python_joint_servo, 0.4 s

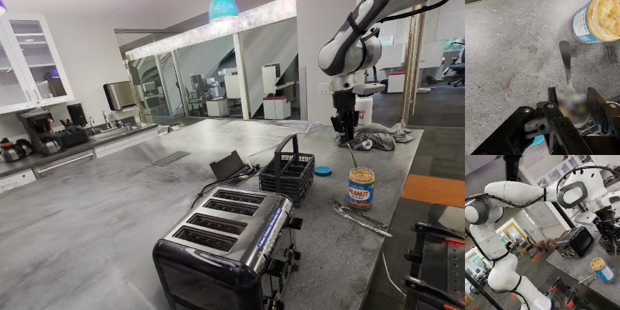R joints -25 13 -11 -118 3 121 -22, 443 -307 197, -14 11 -98, 29 96 7, 37. Camera 222 571 502, 62 -70 -35, -77 -62 -14
arm.servo_j([-0.433, 0.225, -0.186, -2.053, 0.058, 2.119, -0.388])
arm.gripper.move(0.037)

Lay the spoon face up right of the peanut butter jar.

arm.servo_j([-0.436, 0.432, -0.205, -1.865, -0.053, 1.921, -0.410])
arm.gripper.move(0.000)
